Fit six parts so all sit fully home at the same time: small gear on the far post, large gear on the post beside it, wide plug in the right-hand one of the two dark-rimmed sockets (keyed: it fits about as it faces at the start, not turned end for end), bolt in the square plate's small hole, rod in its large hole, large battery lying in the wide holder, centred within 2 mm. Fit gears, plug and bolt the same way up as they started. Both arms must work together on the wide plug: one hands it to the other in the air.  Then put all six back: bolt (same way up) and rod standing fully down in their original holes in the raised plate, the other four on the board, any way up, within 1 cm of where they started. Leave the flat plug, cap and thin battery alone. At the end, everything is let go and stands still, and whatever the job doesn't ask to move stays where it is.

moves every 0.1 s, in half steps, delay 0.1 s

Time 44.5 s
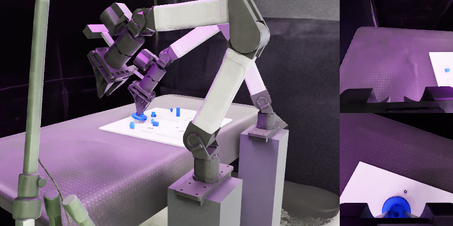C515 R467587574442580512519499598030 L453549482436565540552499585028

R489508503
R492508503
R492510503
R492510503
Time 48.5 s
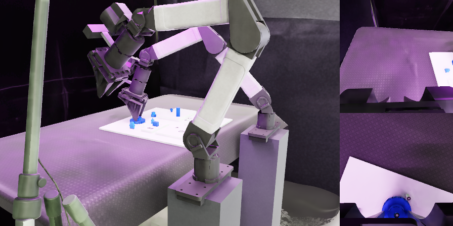C515 R465592573463593507519500598047 L453548482436565540552499585028

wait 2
R501474501501500504494
R503452500503500508494
R519428521504506513493
R536402540506512520500
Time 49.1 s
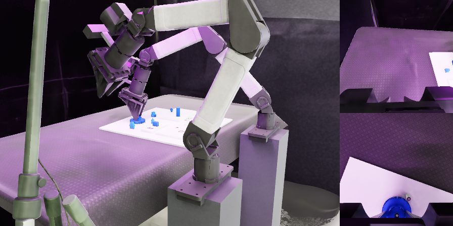C515 R465592573463593507519500598039 L453548482436565540552499585028

R551408563507518521491
R558430575507522518500
R562464571506520511500
R552488541503514503500
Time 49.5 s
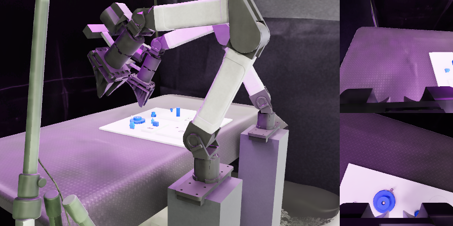C515 R470580583453587513527500596028 L453548482436565540552499585028

R546496530503510500500
R539492529503510503500
R537486530503510503500
R535482533504510504500
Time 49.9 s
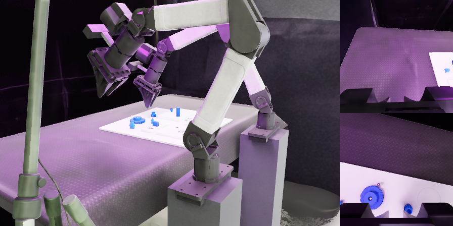C515 R476583588455588515533501594028 L453548482436565540552499585028

R530482526504508504500
R524488515
R521492509503504500500
R520496508
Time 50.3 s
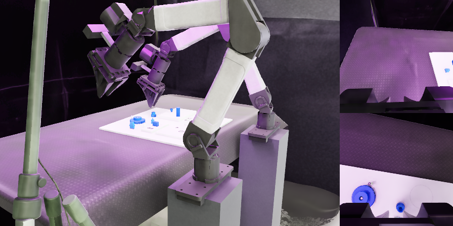C515 R478584592455587517536501593028 L453548482436565540552499585028

R520498508501502499500
R520504508501502496500
R519502507
R517502505
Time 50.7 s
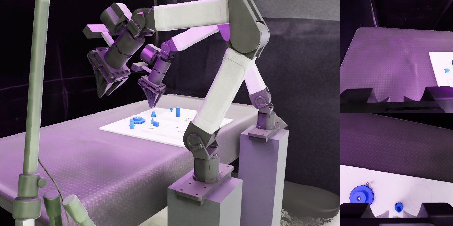C515 R479584593455587518537501593028 L453548482436565540552499585028

R517502505
R516502504
R516502504
R516502504
R516502504
R513498501
R507494501
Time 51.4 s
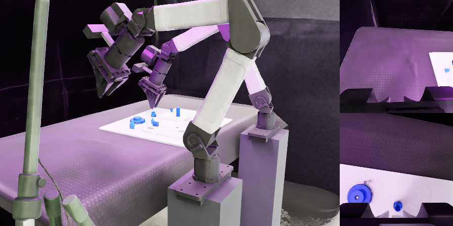C515 R480586593456588518538500593028 L453548482436565540552499585028

R504490501
R501490501
R500490500
R500492500
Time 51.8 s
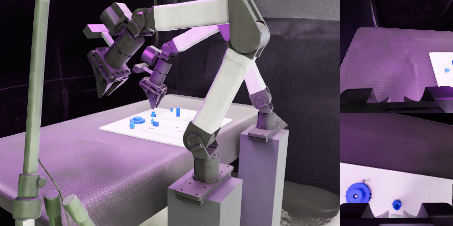C515 R481585593457588518538500593028 L453548482436565540552499585028

R500494500
hold
hold
hold
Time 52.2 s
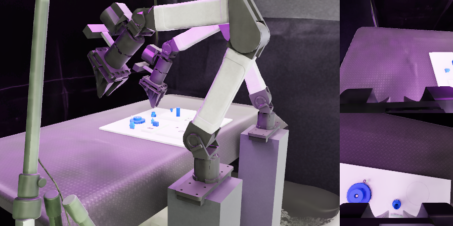C515 R481584593456588518538499593028 L453548482436565540552499585028

R496512501499500499500
R492520503497500497500
R489526503497500494500
R489528503
R486532503
R485534505499500496500
R485536505497500494500
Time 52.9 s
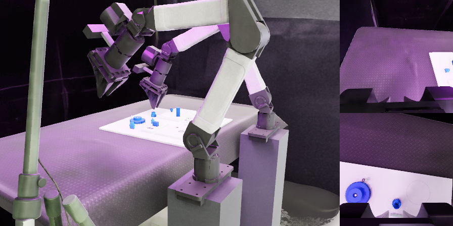C515 R482586593458589518538499593028 L453548482436565540552499585028

R483538506
R482532505
R480524506
R480518506
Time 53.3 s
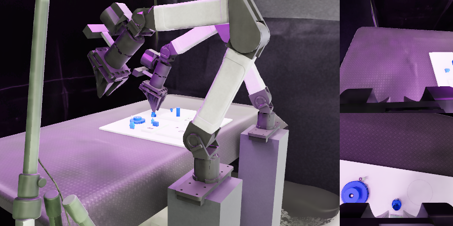C515 R482589593460590517538499593028 L453548482436565540552499585028

R480516506
R480516506
R480516506
R486514503
R490508502
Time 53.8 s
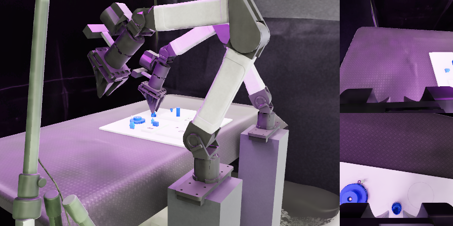C515 R481590594460590517538499593028 L453548482436565540552499585028

R493502502
R494498500
hold
hold
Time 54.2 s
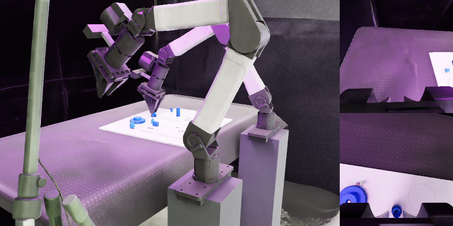C515 R480591594460590517538499593028 L453548482436565540552499585028

hold
R500500500499500499478
R500500500499500499478
R501502499499500499490
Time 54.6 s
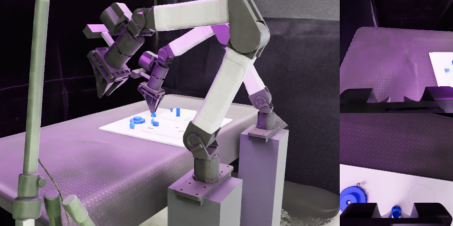C515 R479591594459590517538499593014 L453548482436565540552499585028

R506502497499500499495
R506504497499502499495
R506504497500502497495
R506488497501500501490
R506470497501500504490
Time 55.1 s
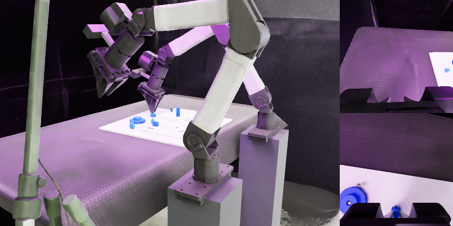C515 R479591594460590517537499593012 L453548482436565540552499585028

R494446489504498513490
R484420482509496522490
R461410468512492534490
R445414456514488541490
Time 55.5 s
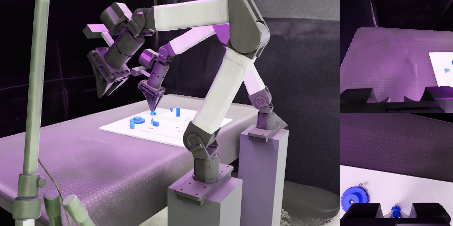C515 R478587594456588518537499593012 L453548482436565540552499585028

R462444455509488528490
R468474450506488523490
R465486453506490523490
R469484457505490521490
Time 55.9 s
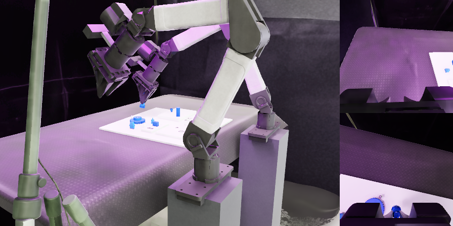C515 R468579589439577520531499595012 L453548482436565540552499585028

R474492458503490517490
R480498466503492514490
R485504472502494510490
R490512473502496507490
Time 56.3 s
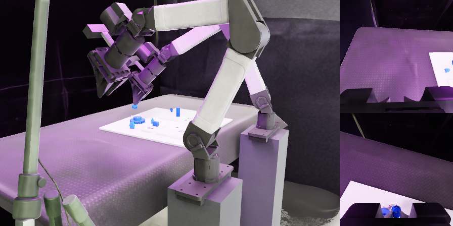C515 R461579584431570519526499597012 L453548482436565540552499585028

R497514477
R504522482500498497490
R510530487497498494490
R508534491497500494490
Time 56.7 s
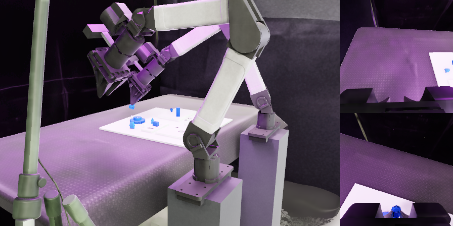C515 R459579582428567518524499597012 L453548482436565540552499585028

R508538491498500493490
R508538491498500493490
R508532491497500494490
R507522490
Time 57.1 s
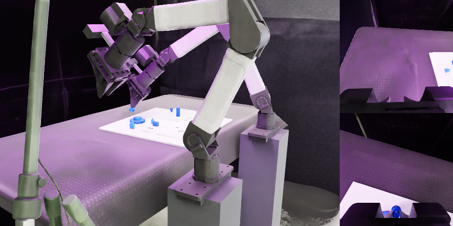C515 R459582582430569518524499597012 L453548482436565540552499585028

R507518490
R505516491
R505516491
R505516491
R508516491
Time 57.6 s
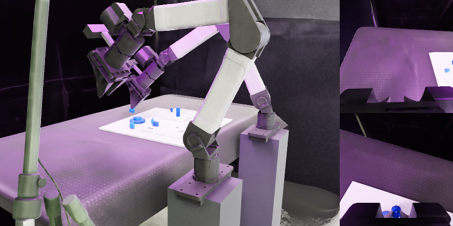C515 R459583582430569518524499597012 L453548482436565540552499585028

R507512493
R503506494
hold
hold
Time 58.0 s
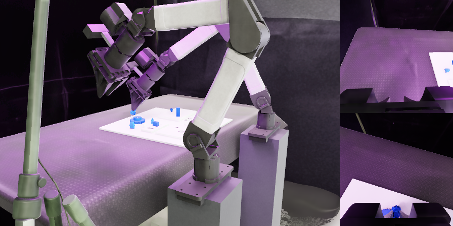C515 R460584581431570517524500597012 L453548482436565540552499585028

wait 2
R500504500501500501490
R499508501501500504490
R500510500
R501508501
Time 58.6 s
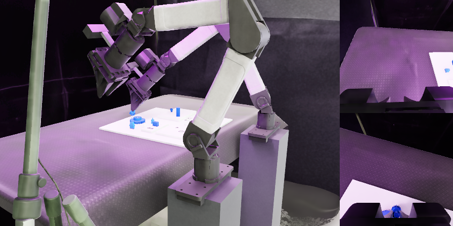C515 R460585581429568518524500597012 L453548482436565540552499585028

R499504501
R497502503
R494502503
R490500504
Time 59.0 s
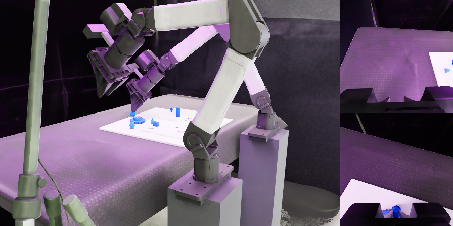C515 R460586581430569518524500597012 L453548482436565540552499585028

R490502504498500487490
R492504506494500475490
R492502506497500480490
R493502504498500490490
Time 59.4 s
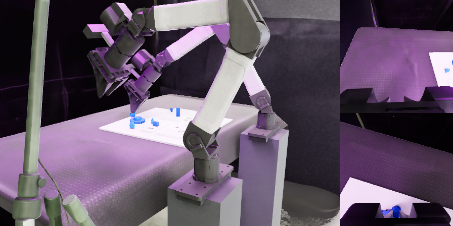C515 R459587581435575516524500597012 L453548482436565540552499585028

R496500504
R496496504
R496496504
R496494504
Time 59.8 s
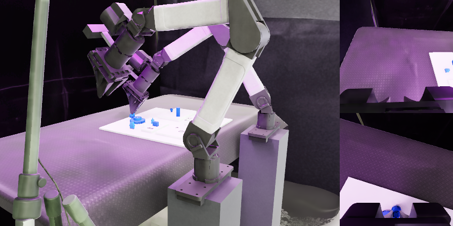C515 R459588581438577516524500597012 L453548482436565540552499585028

R497494503
R497494503
R497494503
R497494503
